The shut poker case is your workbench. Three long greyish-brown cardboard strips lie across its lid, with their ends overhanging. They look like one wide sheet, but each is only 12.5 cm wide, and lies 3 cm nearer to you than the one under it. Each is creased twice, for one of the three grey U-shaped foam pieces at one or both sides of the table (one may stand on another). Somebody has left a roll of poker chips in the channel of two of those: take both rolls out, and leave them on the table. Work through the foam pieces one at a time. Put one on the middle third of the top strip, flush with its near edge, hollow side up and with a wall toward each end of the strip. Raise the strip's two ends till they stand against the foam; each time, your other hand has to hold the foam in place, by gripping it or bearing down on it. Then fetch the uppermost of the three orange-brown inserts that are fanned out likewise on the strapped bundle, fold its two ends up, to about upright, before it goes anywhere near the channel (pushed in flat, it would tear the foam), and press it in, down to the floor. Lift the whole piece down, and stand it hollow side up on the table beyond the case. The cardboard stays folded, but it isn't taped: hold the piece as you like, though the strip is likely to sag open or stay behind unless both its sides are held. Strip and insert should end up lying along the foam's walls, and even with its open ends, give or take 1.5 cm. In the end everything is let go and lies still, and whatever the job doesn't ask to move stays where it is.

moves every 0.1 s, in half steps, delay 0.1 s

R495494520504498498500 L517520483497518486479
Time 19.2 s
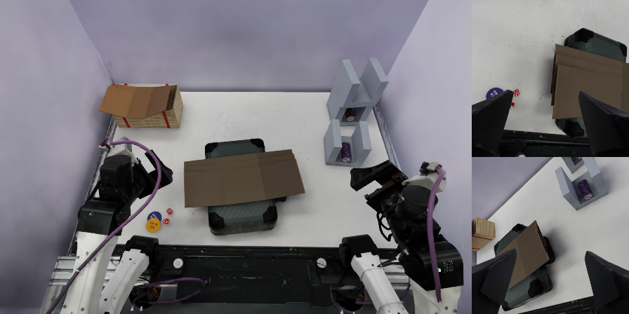C558 R583665337511536593576558469092 L441685352507558581589460520092

R488490541507494498500 L532540464494534472479
R499492559508504500500 L538558448489540456464
R510496573508514500500 L549560439489546448478
R502496579508508500500 L563552439493552438460
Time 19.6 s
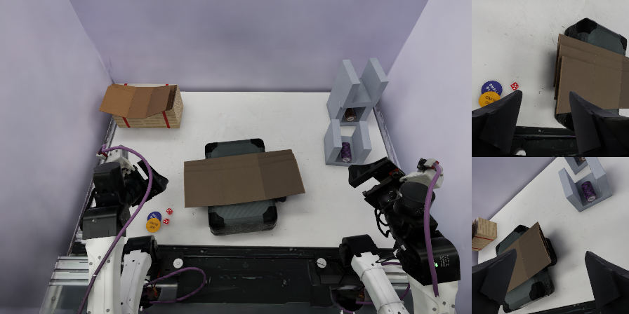C558 R582666342510535593576558470092 L440694347519561577584449520052

R492494581508500500500 L570544437500552431474
R484492587511492494500 L560550452507550438460
R477494591512484490500 L544558465513546446472
R495530595509476473490 L542576482512534459480
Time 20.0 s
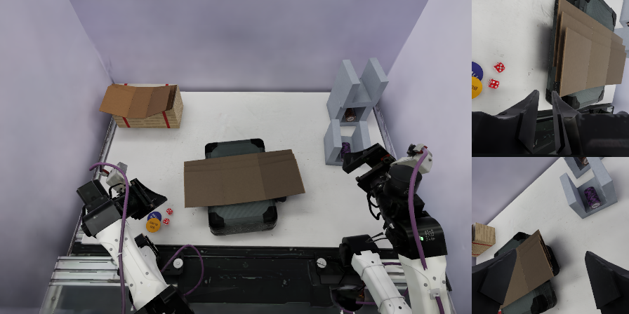C558 R580668353510536593577557470092 L444706341546557568568428514000

R515560594507470457490 L539586493511520471500
R545594592503470442480 L538560495511512486500
R553606589501466432487 L527526498514508494500
R558610590501464426479 L511494505513502493500
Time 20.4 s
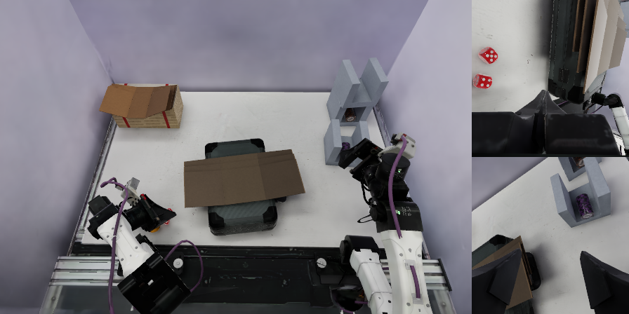C558 R587686364511541591588539472070 L449719338557553563562422509000

R562608592501464424487 L510488504507502490500
R562598592505468431481 L511488503505502489500
R561584593510474437490 L511488503505500489500
R543572585510482460493 L511488503505500489500
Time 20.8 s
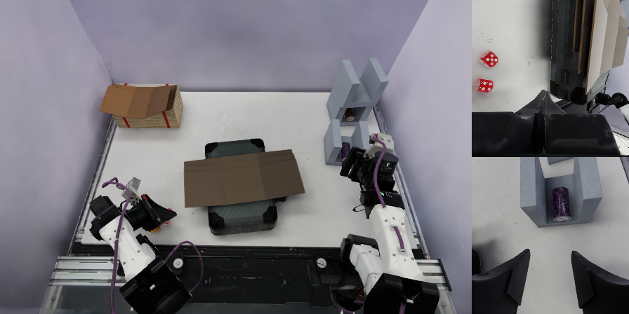C558 R596711375510550586598509483049 L449719338557552563562422508000

R526562577508488477500 L511488503505500489500
R514520558514494488500 L509488503504500490500
R508486544520496491500 L506490503503500494500
R505466527521498492500 L504494501
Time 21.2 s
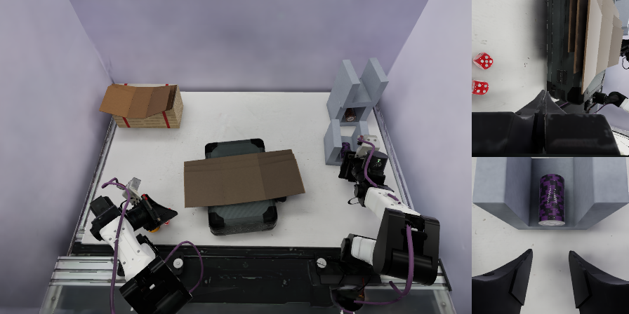C558 R598723382510553584599502487049 L450718338560549564559420506000

R505470518517498494500
R502482510511498494500
R502486507510498495500
R500488506507498496500
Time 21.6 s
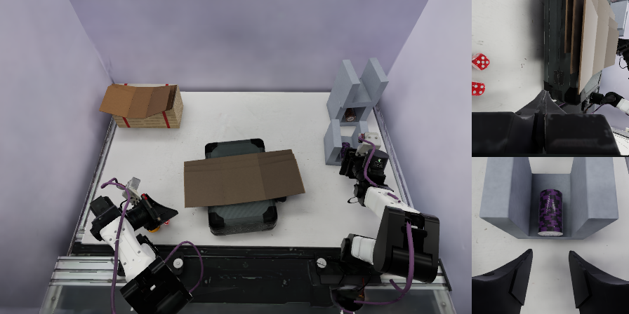C558 R599721384510548587599501488049 L451718339560548564558419507000

R501492501
R501492501
R500496500
hold
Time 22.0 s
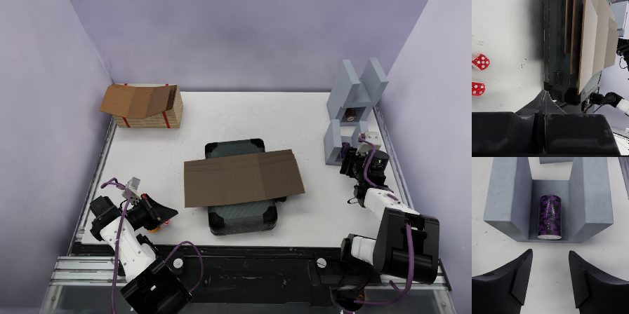C558 R599719384511546588599500488049 L450718339560548564558419507000

R499504499
R500504497
R500504497
R499504499
R499504499
R499504499
R499504499
R500504497
R500504517501502501500
R504504537507502501500
R504512548507502501500
R502508559509500503500
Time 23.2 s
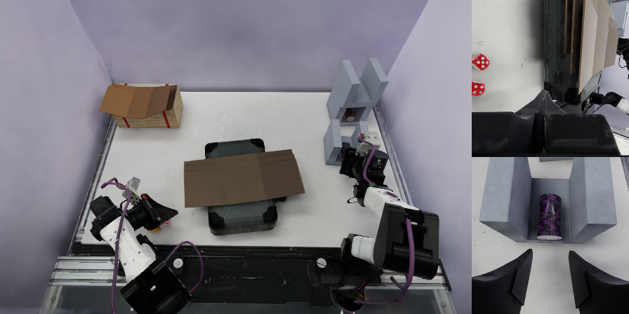C558 R600724385510548587599500488049 L451718339560548564558419506000

R500496558513500501500
R500486561516500501500
R500492550514500500500
R500502538508500500500
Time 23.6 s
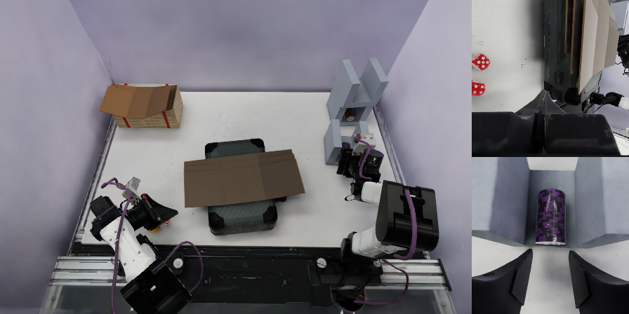C558 R599729389509550586599501489049 L450718339560548564558419507000

R499496530508500500500
R499486527508502500500
R499478524511502500500
R499478524511502500500
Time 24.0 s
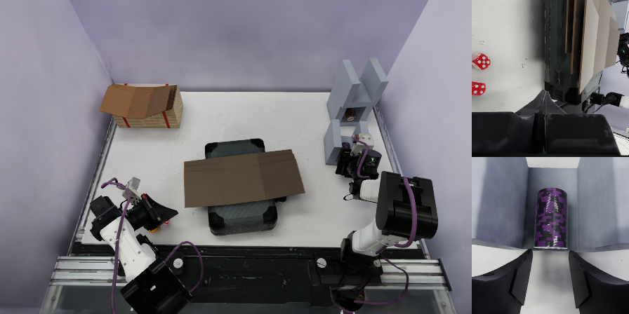C558 R599731390509550586599501489049 L450718339559548564559419507000

R501480523508502500500
R501484520507502501500
R500486517
R502486516
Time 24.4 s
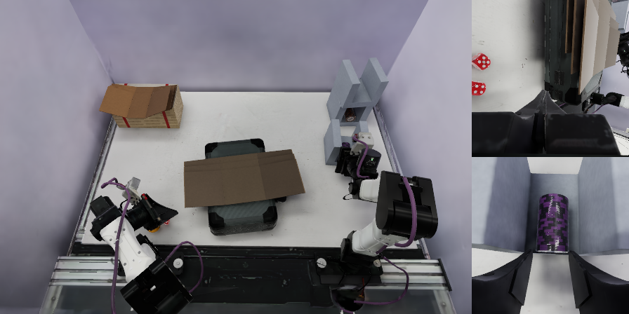C558 R599730391509548587599502489049 L450718339559548564559419507000

R503488511
R503494506
hold
hold
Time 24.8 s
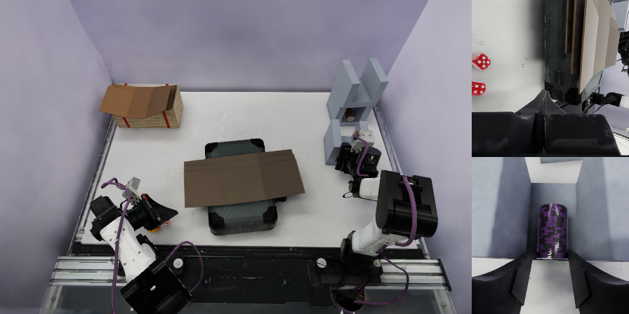C558 R599728393509546588599502488049 L450718339559548564559419507000

R501502499499500499478
R501502499499500499478
R500502497499500499483
R499502499499500499488
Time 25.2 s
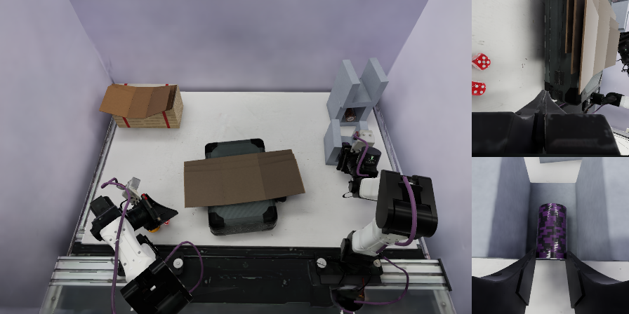C558 R599729393510546588599502488039 L450718339559548564559419507000

R499502499499500499488
R499500499499500499488
R500502497
R500502497
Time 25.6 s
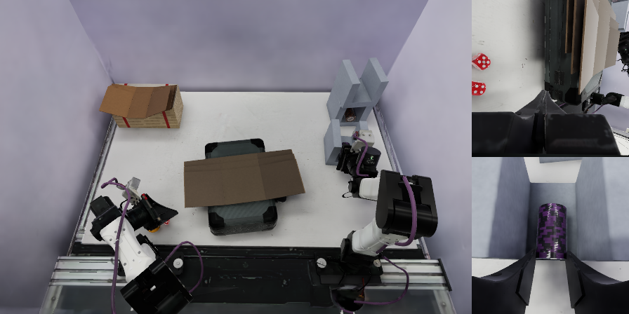C558 R599729393510546588599502488039 L450718339559548564559419507000

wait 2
R500480503508498497490
R502458507518498495490
R503436511525500494490
R503418514535500492490
R505398513535500492490
R503388511535500492490
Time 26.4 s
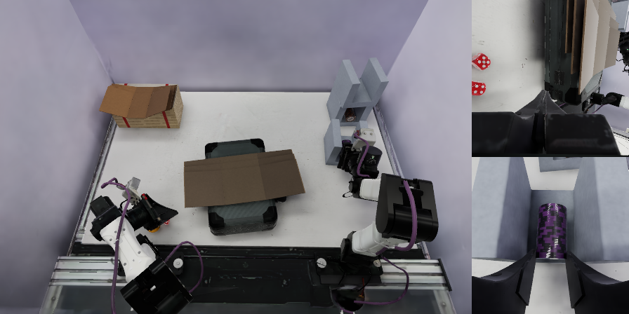C558 R600723394511541591599501488039 L450718339559548564559419507000

R502370504524498495490
R500360497511498497490
R497356494501498499490
R495356490497498500490
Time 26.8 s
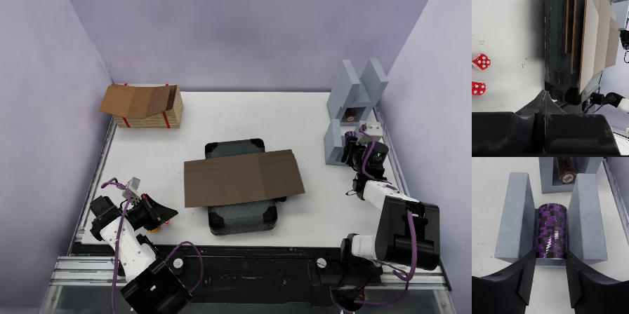C558 R600706394511534593599500488039 L450718339559548564559419507000

R475392474490500502490
R455430457483500503490
R423468441482500505490
R406484433485502507490
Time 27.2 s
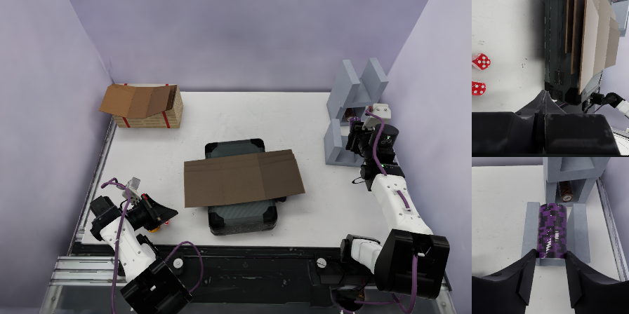C558 R593692390509540591600499491039 L450718339559548564559419507000

R399492429489506506490
R399492432494510506490
R424508444499516504490
R446526455500520506490
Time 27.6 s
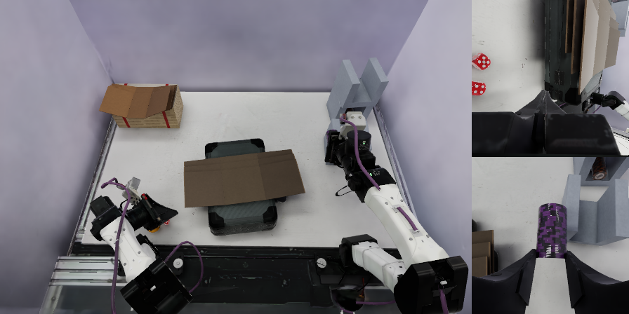C558 R572693378502548588600499499039 L450718339559548564559419507000

R482556475503524506490
R505588486504524504490
R518604498507520504490
R516598512514516505490
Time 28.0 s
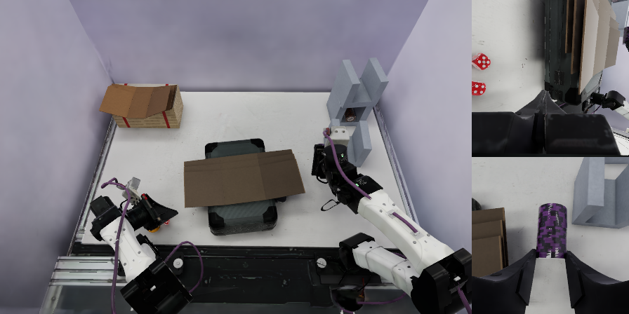C558 R569708372507554584600497493039 L450718339559548564559419507000

R506578522520512508490
R502564530523510511490
R499544533526510511490
R498532534527508512490
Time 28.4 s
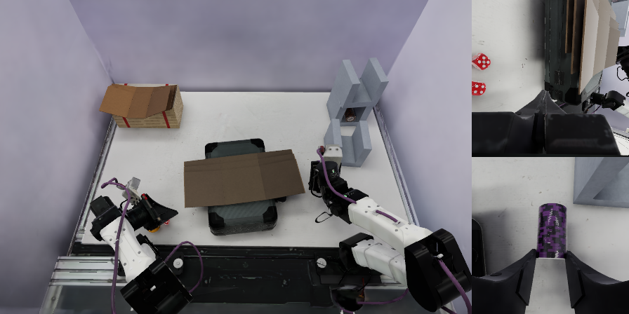C558 R570726370509556582600495492039 L450718339559548564559419507000

R499520533527508512490
R501514531527508512490
R501510528526508511490
R502512527524508509490
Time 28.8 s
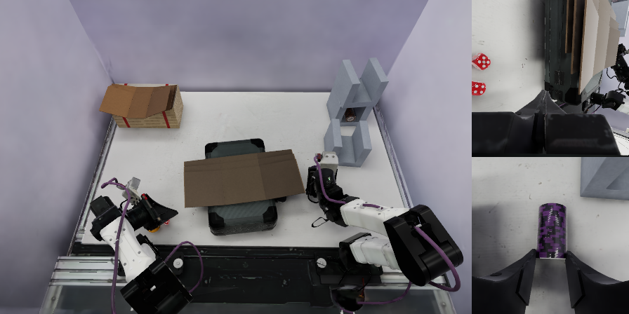C558 R569733372509553584600498491039 L450718339559548564559419507000

R506508517519508507490
R509504508513506507490
R510500498507506504490
R510502495506504503490
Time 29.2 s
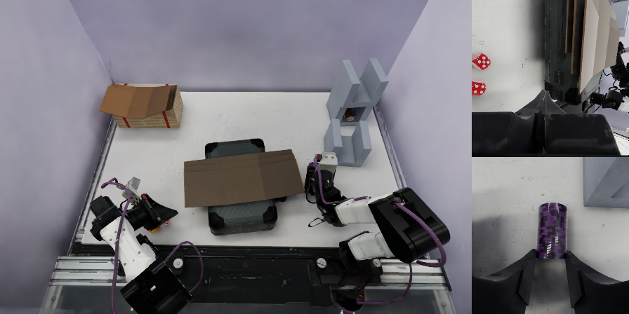C558 R569734375509548587600500490039 L450718339559548564559419507000

R510502495503504503490
R510502495503506503490
R510502495
R507502496
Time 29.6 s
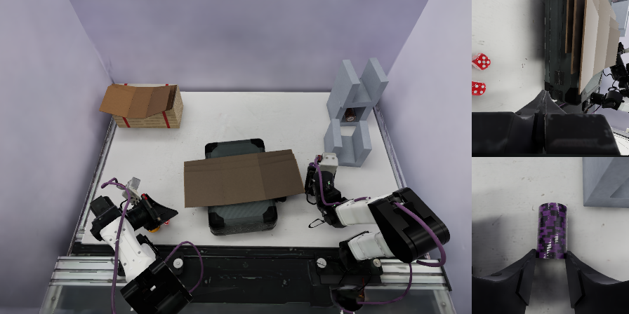C558 R569734375509547588599501490039 L450718339559548564559419507000

R508502497
R506502497
R504502498
R504502498
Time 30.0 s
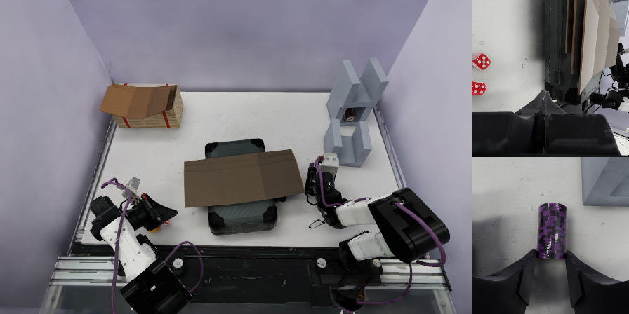C558 R569734375509546588599502489039 L450718339559548564559419507000

R504502498
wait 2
R501502499499500499514
R501502499499500499514
R501502499499500499512
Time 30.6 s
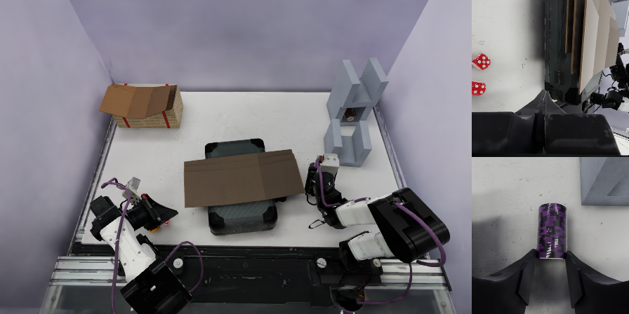C558 R570734375510546588599502488051 L450718339559548564559419507000

hold
hold
hold
hold
R501492484491498497500
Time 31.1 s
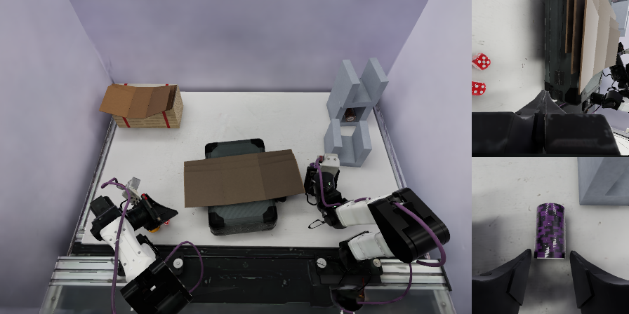C558 R570734375511547588599501487052 L450718339559548564559419507000

R503482470486498495500
R499460469486496495500
R491446475487494496500
R491434483486492498500
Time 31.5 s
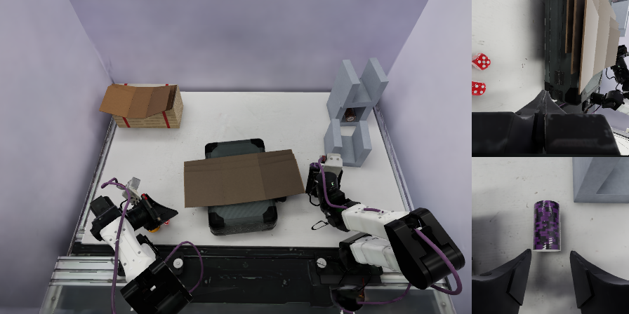C558 R571728372511547587599500487052 L450718339559548564559419507000

R491428486483488498500
R507406498479486499500
R519388509476482499500
R542388531475484501500
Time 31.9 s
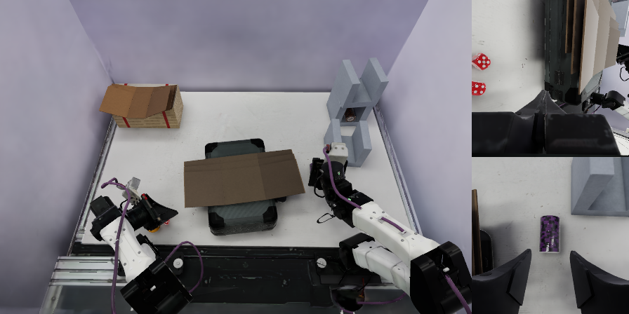C558 R573711373509550586599501489052 L450718339559548564559419507000

R551398542476480502500
R569440558473480502500
R581470569470478502500
R597494581469480504500
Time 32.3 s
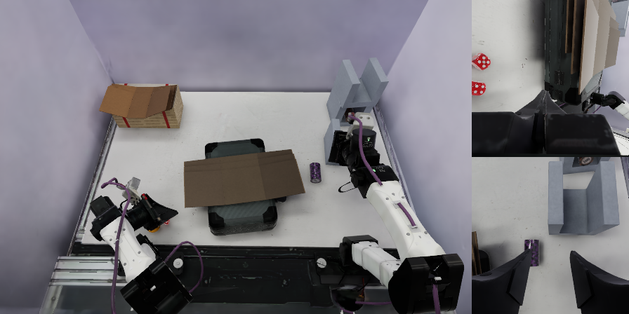C558 R589696383512557581599500486052 L450718339559548564559419507000

R606496589472482504500
R606508592479486505506
R606528592483492506506
R561532561489490506505
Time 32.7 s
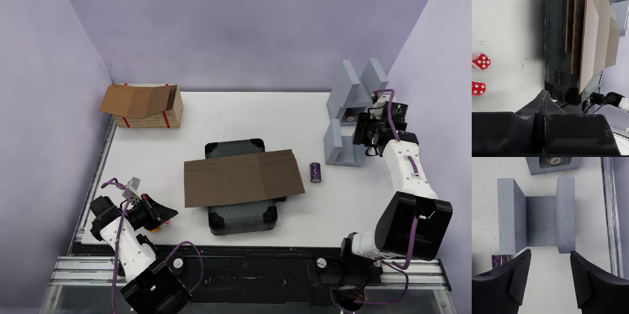C558 R610699396513569571599499483057 L450718339559548564559419507000

R522520535493488504500
R489494517503486503500
R481476520507486501500
R484476520509488503500
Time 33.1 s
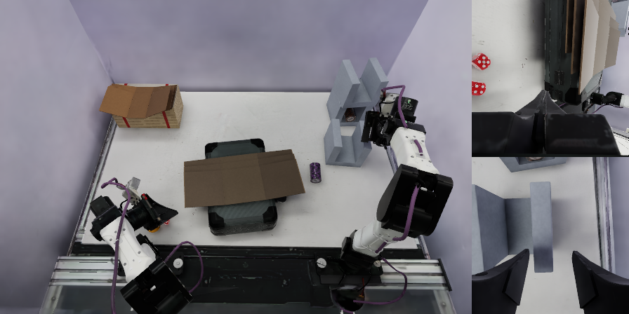C558 R615705398512574566599500483058 L450718339559548564559419507000

R484476520509490503500
R485478519507492501500
R488488510504494501500
R492496506
